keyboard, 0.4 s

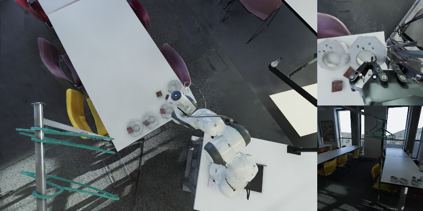R 201 1383 368, 27 96 8, 40 -4 -92, 38. Camera 1442, 0 97 26, 100 0 0

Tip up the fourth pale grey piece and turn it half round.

> a1 r28 i6 l23 x38
